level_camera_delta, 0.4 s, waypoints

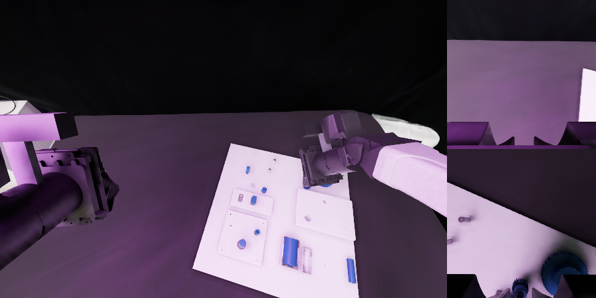R 252 514 213, -5 94 34, 99 0 15, 28. L -205 315 116, -4 67 74, 100 0 5, 25. Camera 547, 0 84 54, 100 0 0

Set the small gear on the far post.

R498487503502500500472 L500500500500500500499
